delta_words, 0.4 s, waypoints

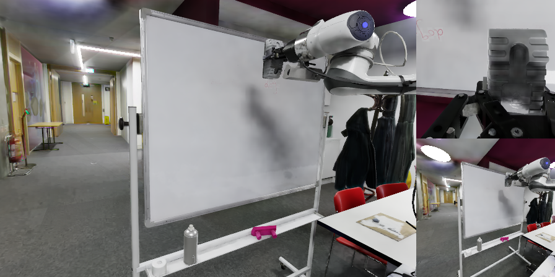R 238 -195 848, -34 2 94, -94 -2 -34, 56. Camera 652, 1 14 99, 100 -4 0

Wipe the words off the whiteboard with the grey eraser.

R right 43 down 44 near 25 tipaway 1 cw 4 tipright 1 close 40
